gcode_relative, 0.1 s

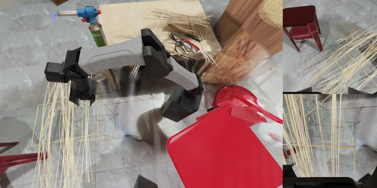R 452 -14 76, 23 18 -95, -83 -47 -29, 50. L 338 299 240, 76 -1 -65, -3 -100 -1, 74. Camera 141 29 608, 15 -35 -93, -91 -41 0

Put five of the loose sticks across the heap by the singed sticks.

T1 G91 G1 X0.0 Y0.0 Z0.0 A-0.1 B-0.1 C-0.1 S49.8
